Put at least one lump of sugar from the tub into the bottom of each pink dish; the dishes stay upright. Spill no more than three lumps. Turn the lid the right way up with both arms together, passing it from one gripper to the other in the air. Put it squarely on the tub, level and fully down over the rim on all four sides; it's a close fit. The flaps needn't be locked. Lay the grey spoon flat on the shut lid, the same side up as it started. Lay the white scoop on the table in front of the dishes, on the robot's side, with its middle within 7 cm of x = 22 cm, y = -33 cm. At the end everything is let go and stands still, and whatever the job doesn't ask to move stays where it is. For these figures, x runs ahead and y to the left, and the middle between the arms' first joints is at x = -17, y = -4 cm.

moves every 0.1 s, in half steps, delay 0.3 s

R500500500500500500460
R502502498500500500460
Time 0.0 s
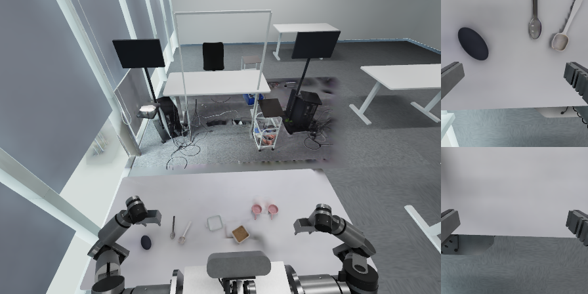C546 R618777347498600499600502507078e665733316 L400773357504600502600496503078e362730313

R502502498500500500460e512482501
R500500498498500498470e510482503
R502498498498500498486
R502500498500500500495
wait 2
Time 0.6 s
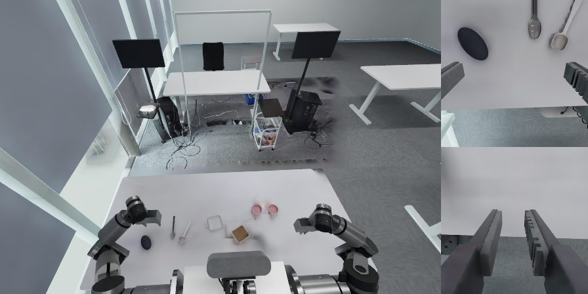C546 R618776347498600499600502507015e667731316 L400773357504600502600496503078e362730313

hold
R494502502e500498502
R482508507500496504500e496500506
R463514514502492506500e489500509
R445520521503488510500e485500515
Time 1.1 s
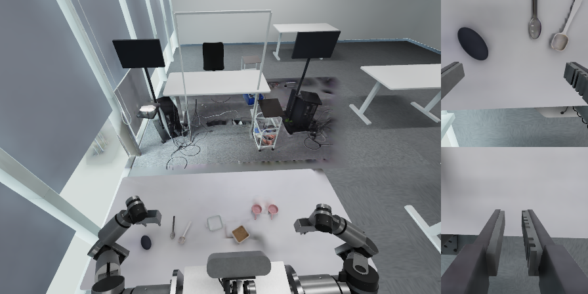C546 R618777347498600499600502507013e666731317 L400773357504600502600496503078e362730313

R430526528505482512500e479500519
R418532534507480514500e475500525
R406536537509478515500e470498529
R398540537511474515500e464498530
R392542536513470517500e462498530
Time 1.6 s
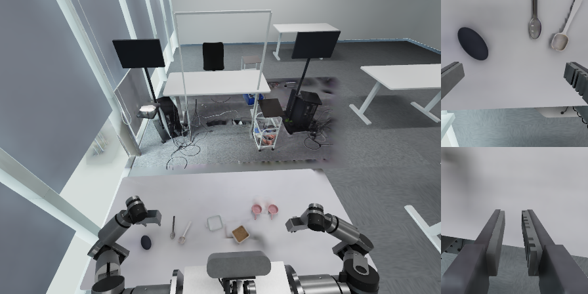C546 R604782352490599501598510519013e662731320 L400773357504600502600496503078e362730313

R388542536515470517500e460496530
R388542534517468517500e456494532
R388544530519464515500e454494532
R390542526521464513500e452494530
R395540521523462513500e453494528
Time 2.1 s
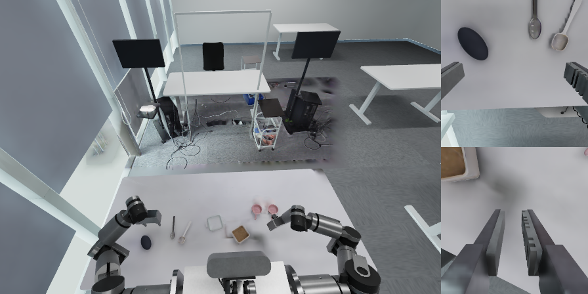C546 R576793362474596508587520546013e652730328 L400773357504600502600496503078e362730313

R403538515523460513500e455492524
R409534511523462511500e455492522
R418530506523462511500e455492520
R426528498523462511500e459492516
R436524495520466509500e461494514
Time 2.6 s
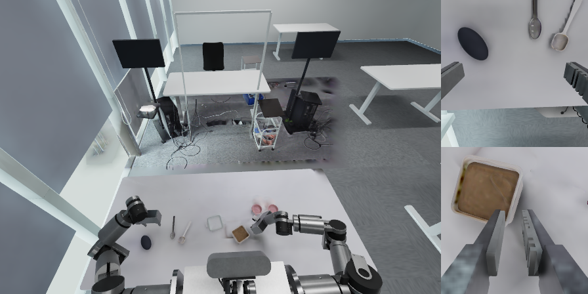C546 R548804368458589515562516576012e640728336 L400773357504600502600496503078e362730313

R446520493518468507500e463494512
R456516492516474505500e469494510
R466514492514478505500e476496507
R476510493510482505500e484496505
R488506495504490502500e490498503
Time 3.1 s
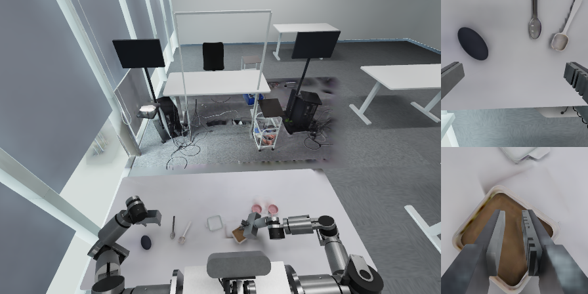C546 R531811367446582516534504594012e630727340 L400773357504600502600496503078e362730313

R494502498e496500502
hold
hold
hold
hold
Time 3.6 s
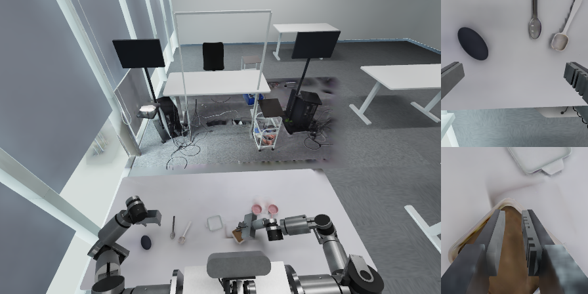C546 R526812366442580515523499597012e627727340 L400773357504600502600496503078e362730313

R512520501e506512492
R534560504500502502500e517534479
R538568500e519538477
R522536497e511518489
R504508498
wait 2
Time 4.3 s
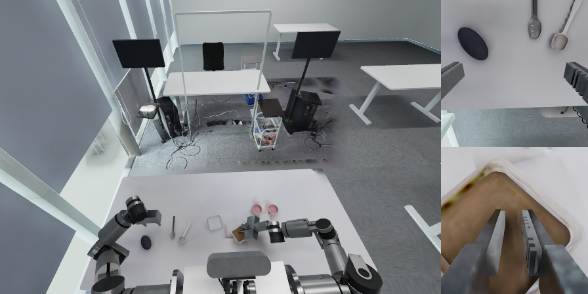C546 R532822366442580515524499597012e629731338 L400773357504600502600496503078e362730313

hold
R502506498500498504500e504502498
R508520496500496508500e504506494
R510524499500498506500e504508494
R504512498e500506496
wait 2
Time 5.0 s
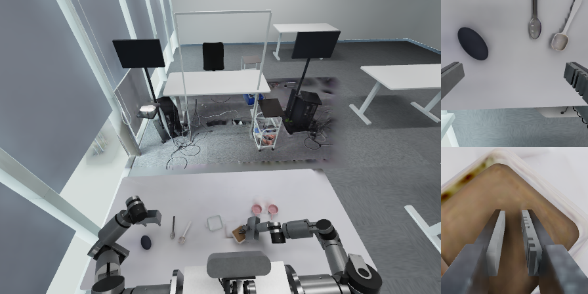C546 R532825366438577514522500597012e630732337 L400773357504600502600496503078e362730313

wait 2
R502502500e498496502
R502502502e498496502
R502502504e500498502
Re500500500
hold
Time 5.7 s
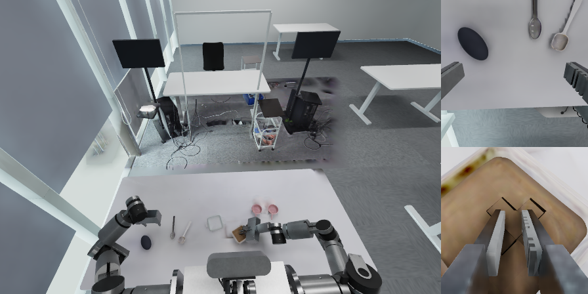C546 R532826366438577514522500598012e630733337 L400773357504600502600496503078e362730313

hold
hold
hold
R500500500500500500488
R500500500500500500488
R502500500500500500491
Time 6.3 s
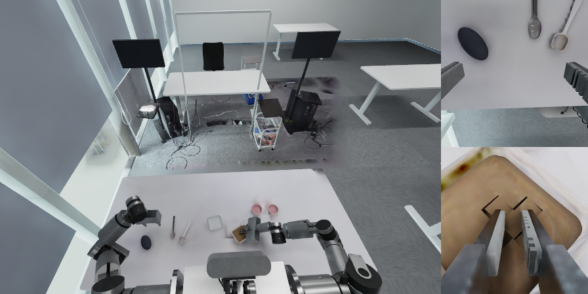C546 R533826366438577514522500598012e630733337 L400773357504600502600496503078e362730313

R500500500500500500491
R500500498500500500491
R500492498
R500482500
R500460502
R500440502e517452523
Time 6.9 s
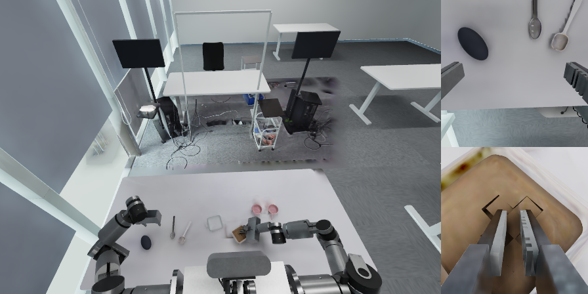C546 R533826366438577514522500598010e630732337 L400773357504600502600496503078e362730313

R502434504e515442525
R502432504
R502462504
R502490504
hold
